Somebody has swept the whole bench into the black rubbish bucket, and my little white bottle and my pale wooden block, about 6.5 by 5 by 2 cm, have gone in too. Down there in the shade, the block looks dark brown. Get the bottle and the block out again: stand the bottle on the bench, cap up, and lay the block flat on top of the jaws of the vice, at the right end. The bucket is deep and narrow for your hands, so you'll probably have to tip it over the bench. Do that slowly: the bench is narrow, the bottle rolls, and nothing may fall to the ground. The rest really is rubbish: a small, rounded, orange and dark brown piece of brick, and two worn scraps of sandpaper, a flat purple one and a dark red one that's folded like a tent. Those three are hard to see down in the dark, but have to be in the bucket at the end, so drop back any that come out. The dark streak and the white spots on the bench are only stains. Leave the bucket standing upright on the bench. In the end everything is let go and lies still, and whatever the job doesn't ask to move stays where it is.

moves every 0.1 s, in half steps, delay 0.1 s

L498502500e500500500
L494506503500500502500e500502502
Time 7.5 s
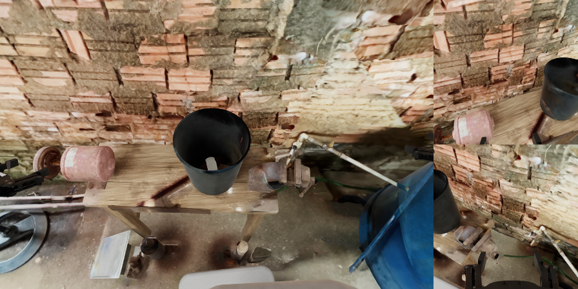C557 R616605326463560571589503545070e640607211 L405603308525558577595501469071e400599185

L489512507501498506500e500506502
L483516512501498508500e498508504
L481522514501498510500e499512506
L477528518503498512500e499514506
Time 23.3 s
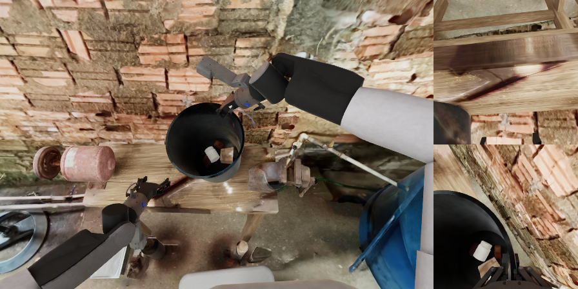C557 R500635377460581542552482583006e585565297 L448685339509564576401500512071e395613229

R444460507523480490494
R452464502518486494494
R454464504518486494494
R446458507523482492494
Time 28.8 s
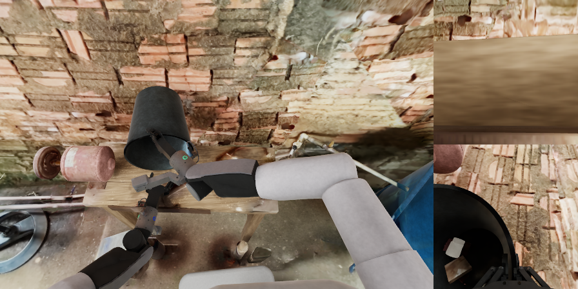C557 R445645363432502573500400504006e559603300 L448700350511517598401499511071e408636233

R502506474508498499494e512526497
R502504476508498501494e514530497
R504508480504500502494
R502508478506500501494
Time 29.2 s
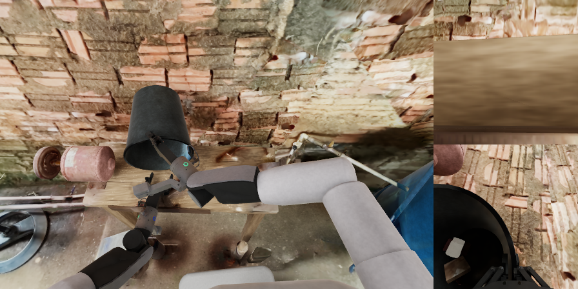C557 R446645359432498573501400498006e560606300 L448700350511517598401499511071e408636233

R500504476508500501494
R500508474508500499494
R498508472508498499494
R496506472508498501494e507528493
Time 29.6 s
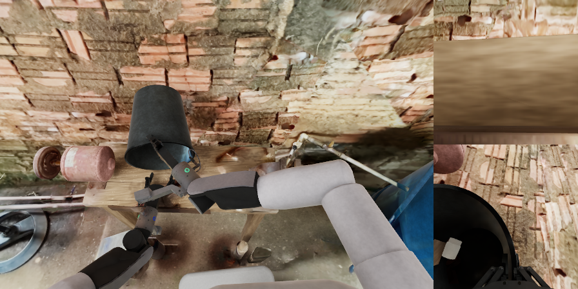C557 R447645356432492573501400491006e560609299 L448700350511517598401499511071e408636233

R498506472508498501494e507532493
R502510478504500502494
R504510478506500501494
R500506474508498501494
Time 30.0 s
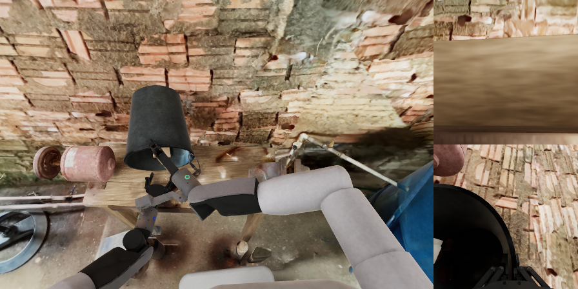C557 R447645352432487572502401485006e561613298 L448700350511517598401499511071e408636233

R500510474508498499494
R500508472508498501494
R498508472506498501494e503528490
R496512474506498499494e503528490
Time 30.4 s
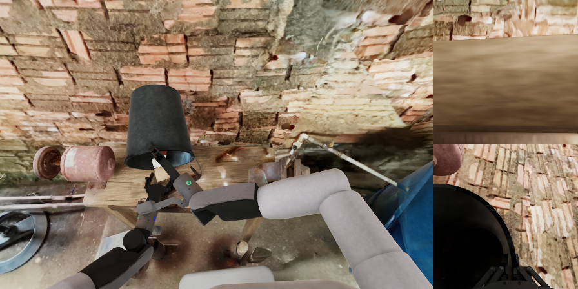C557 R447645348432480570504403477006e561616297 L448700350511517598401500511071e408636233

R502512482504500500494
R503510484
R499508488
R499508486502500500494
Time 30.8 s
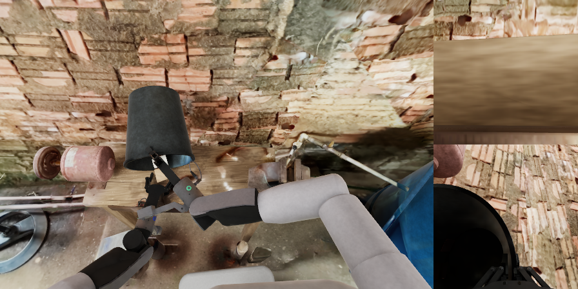C557 R448646346432479570504403475006e562619296 L448700350511517598401500511071e408636233

R499508484504500502494e501522492
R496510482504498502494e503524490
R499510488
R501510494
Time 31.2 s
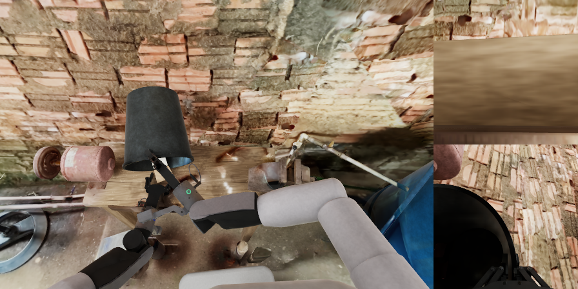C557 R448646344432476569505404471006e562621295 L448700350511517598401500511071e408636233

R499506494
R497504494
R497504494
R499502494
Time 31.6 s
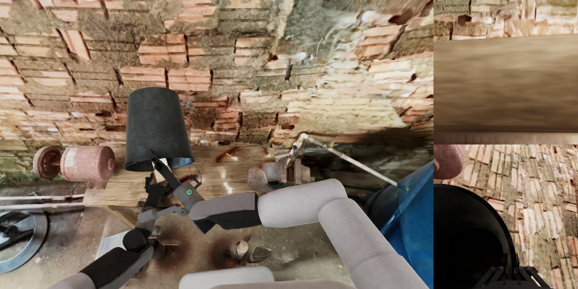C557 R448646344432476569505404471006e562622295 L448700350511517598401500511071e408636233

R500502496
hold
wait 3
R497498516
R495496535
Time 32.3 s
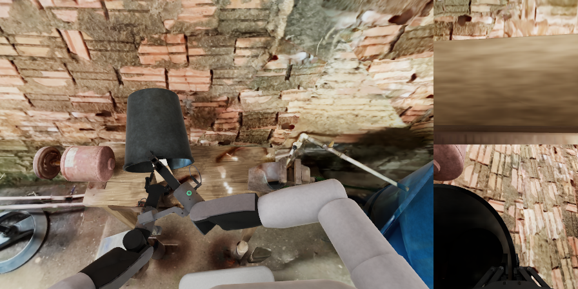C557 R448647344432476569505404472006e562621295 L448700350511517598401500511071e408636233

R491488557490502497494
R490482569480502498494
R488478573484500499494
R489480577490500499494
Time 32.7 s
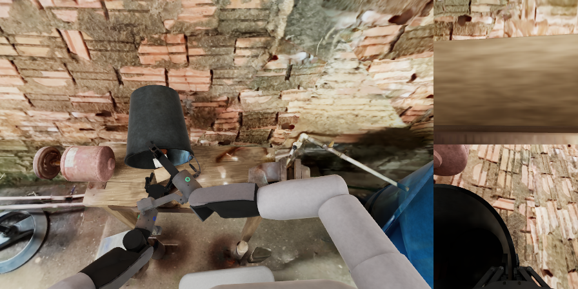C557 R446647356431486571503401483006e561617297 L448700350511517598401500511071e408636233

R492486571492502499494
R492476567494502501494
R490472569494500501494
R491470563496502500494e482492500
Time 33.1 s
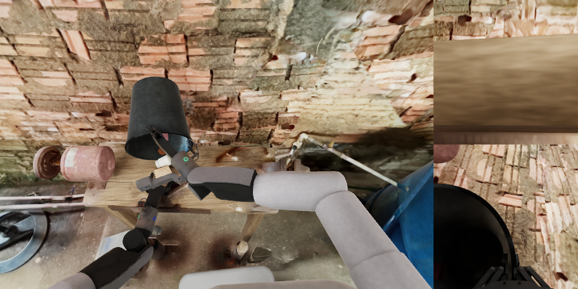C557 R444645368431491572501401489006e558614297 L448700350511517598401499511071e408636233

R498456550488506499494e499478506
R501444538478506500494
R512440519474510500494
R523446506472516498494
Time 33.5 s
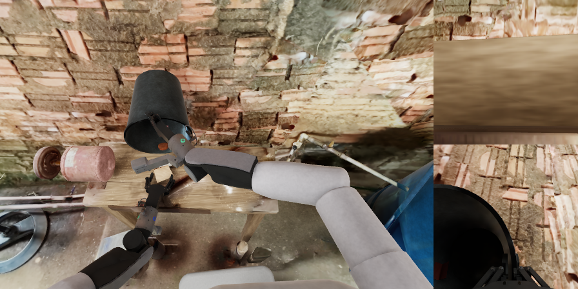C557 R444638377434502575499400502006e558609299 L448700350511517598401499511071e408636233

R526456494470516501494
R527450490470516503494
R534446495470516503494
R534442495472516502494
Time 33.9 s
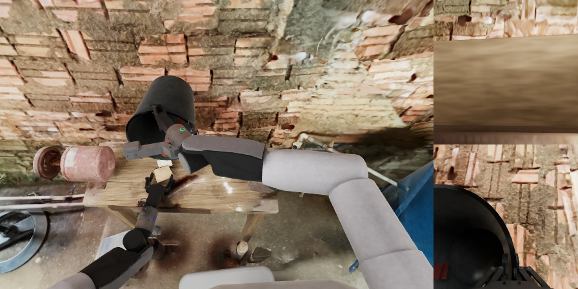C557 R451631376446523581501404528006e563600301 L448700350511517598401499511071e408636233

R536442499472516504494
R534446501470514507494
R539448505470516507494
R541448506470516507494
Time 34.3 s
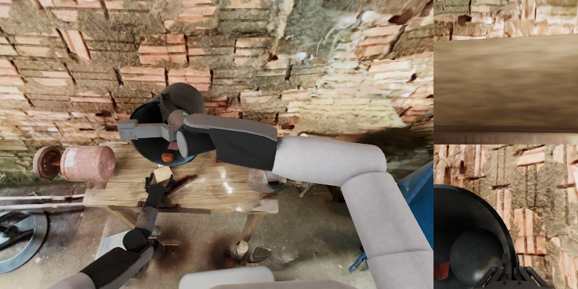C557 R460622376455540580507413548006e567592302 L448700350511517598401499511071e408636233

R539450507469514509494
R541452510469514509494
R548454518471514511494
R548458518471514511494
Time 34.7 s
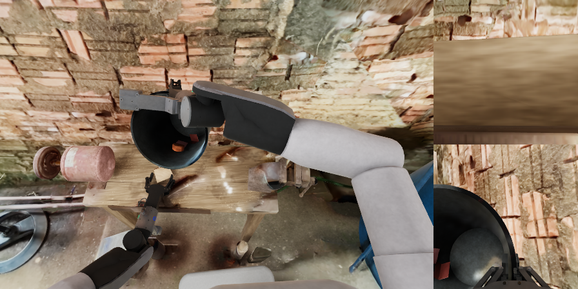C557 R468615377460556572517427566006e569585302 L448700350511517598401499511071e408636233

R548460518469514511494e514448495
R546460516469514511494e509444491
R529468514484508505494
R513482511
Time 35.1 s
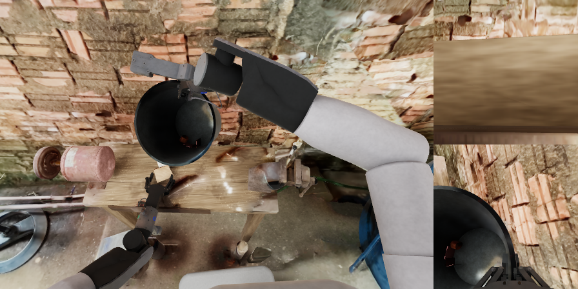C557 R476609380462567564528442577006e571578301 L448700350511517598401499511071e408636233

hold
R498498498
R496496498
R496496498
hold
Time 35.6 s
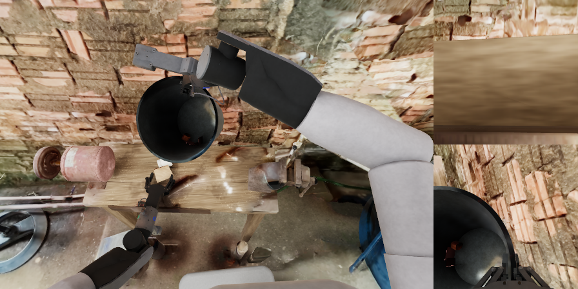C557 R476609380462567564528443577006e571577301 L448700350511517598401499511071e408636233

hold
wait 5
R506508499498500500495e504502500
R518526500490502503495e514502501
R538552501480504504495e526500500
